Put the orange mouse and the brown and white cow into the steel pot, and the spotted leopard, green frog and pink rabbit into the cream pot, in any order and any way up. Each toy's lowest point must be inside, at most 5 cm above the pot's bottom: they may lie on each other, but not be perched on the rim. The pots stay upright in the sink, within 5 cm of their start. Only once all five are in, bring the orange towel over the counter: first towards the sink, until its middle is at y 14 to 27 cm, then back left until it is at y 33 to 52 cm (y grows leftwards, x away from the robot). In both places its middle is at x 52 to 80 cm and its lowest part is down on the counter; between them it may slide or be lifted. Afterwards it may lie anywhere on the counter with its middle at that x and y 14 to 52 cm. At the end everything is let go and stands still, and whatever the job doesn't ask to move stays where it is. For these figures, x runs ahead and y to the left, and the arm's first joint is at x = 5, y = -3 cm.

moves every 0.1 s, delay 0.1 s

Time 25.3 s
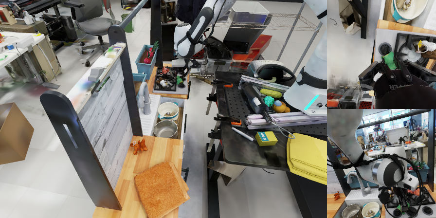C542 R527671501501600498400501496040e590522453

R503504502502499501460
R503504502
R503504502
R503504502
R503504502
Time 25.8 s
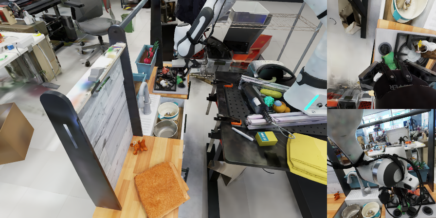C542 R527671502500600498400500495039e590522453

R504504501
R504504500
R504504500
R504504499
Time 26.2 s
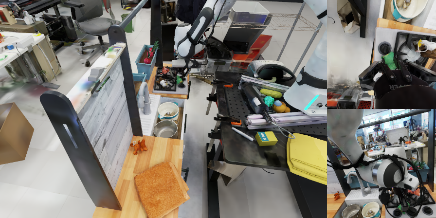C542 R527671502500600499400500495039e590521453

R504493499
R504482499
R504460499
R504438499
R500425486501492499490
R498419472500484498490
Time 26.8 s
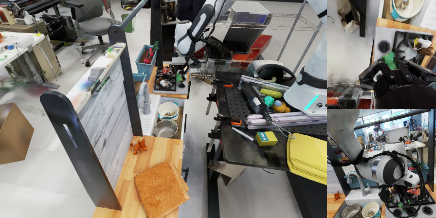C542 R526665503498600500400498494039e591517452

R496438453499475497490
R494457441499469496490
R494476436499466496490
R494488436500464496490
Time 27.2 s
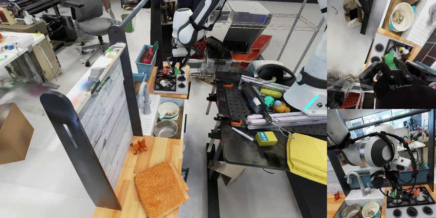C542 R521650494497600500404497471039e593505447

R493492440500463497490
R490491444501463498490
R488490447501463499490
R486489449502463499490
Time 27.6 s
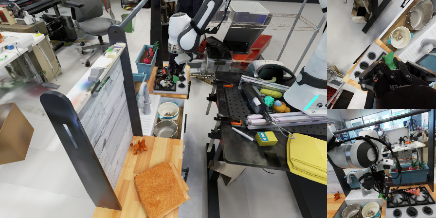C542 R517652475500600498421499438039e592503443

R486495449502464500490
R485501450502464500490
R488517458502470500490
R489532466502475500490
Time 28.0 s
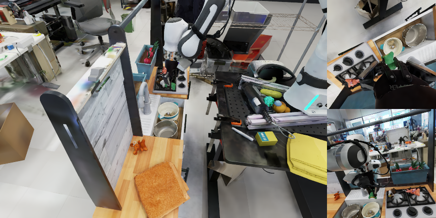C542 R513653459500600498448499414039e589504440

R492545480502483500490
R493553492501490500490
R492555502502495501490
R490556508502497501490
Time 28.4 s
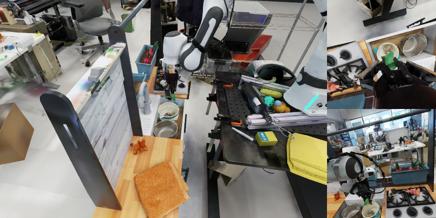C542 R513666451501600497463498407039e584512439

R489553508503498501490
R487550507503498501490
R486539506503498501490
R486528506503498501490
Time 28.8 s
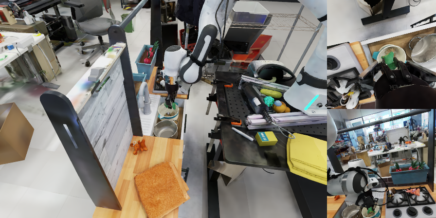C542 R514683451501600497464497407039e580525440

R486515506503498501490
R487506507504499501490
R488500506504499501514
R489497506503499500510
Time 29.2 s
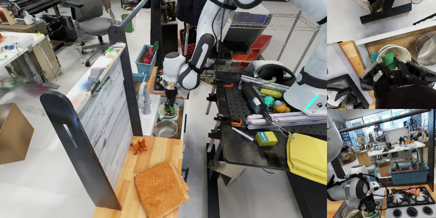C542 R513689451501600497464497407039e579532440

R490496504503499500510
R491496504
R493496504
R493496503
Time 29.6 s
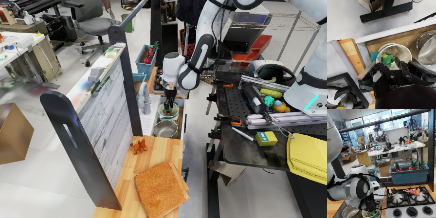C542 R512689452500600498465498407049e579533440

R495497503
R497498502
hold
R502500501
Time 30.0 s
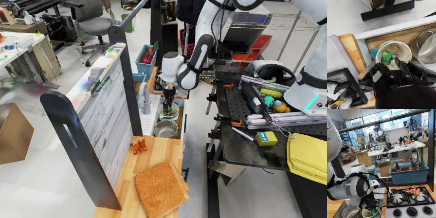C542 R510689452499600499466499406049e578533439

R502500501
R502500500
hold
hold
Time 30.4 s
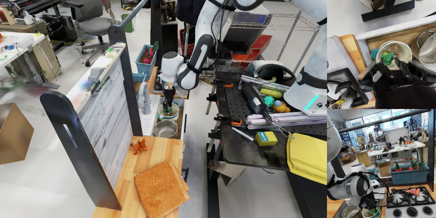C542 R510689453500600500465500406049e578533439

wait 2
R500489500
R500478500
R500456500
R502437499
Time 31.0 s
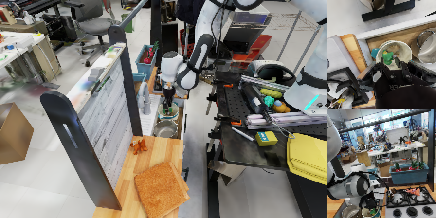C542 R509687453500600500465500406049e578531439

R506419497
R511409495
R514414507498509499500
R517423519498519500500
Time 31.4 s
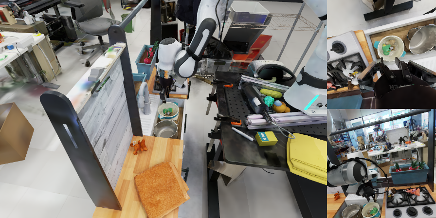C542 R505669455499600502465502406049e581519438

R517446531498527501505
R516465538498532502505
R514481541498534502506
R511490542498536502500
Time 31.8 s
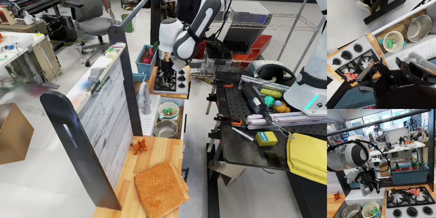C542 R507653466499600503442502419054e587507439

R506493543498536503500
R501493545498536503500
R498495547498536504500
R496497548498536504500
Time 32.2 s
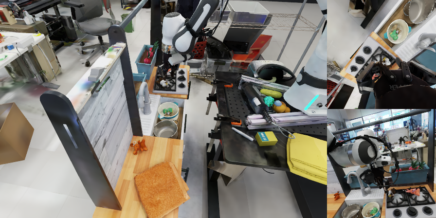C542 R509650480498600504417501445056e588507441

R495500549498536504506
R495502549498536504506
R494502550497536505507
R493502550497536505500
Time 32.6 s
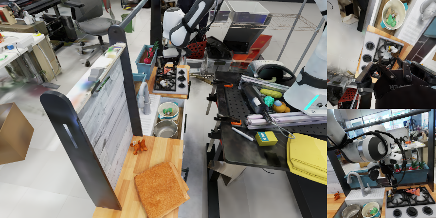C542 R509648495496600506402498478063e588510443

R493502551497536506500
R493503552497536506500
R493503549497535506500
R493504546497533505500
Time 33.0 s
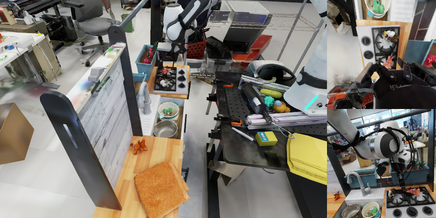C542 R508647511494600507401493514065e587515446

R493504538497526505505
R493505530497521504505
R494505519497513504500
R496505511498508503500
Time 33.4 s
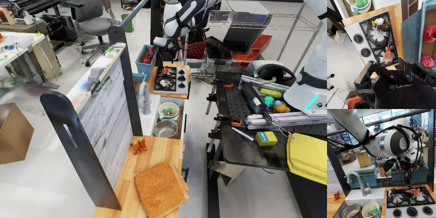C542 R507647521493599509408490539070e587521449

R497505505498504502500
R499504503498503502500
R499503502498502502500
R500503502498502502500
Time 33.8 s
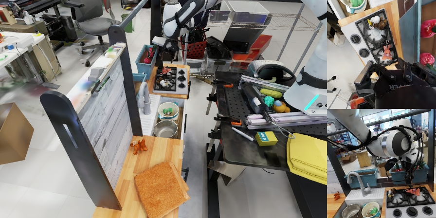C542 R506648523493599509410490543070e587523449

R500502502
R501502502
hold
hold
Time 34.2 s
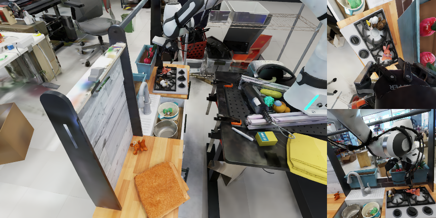C542 R506648523492599508411489545070e587523449

hold
hold
hold
hold
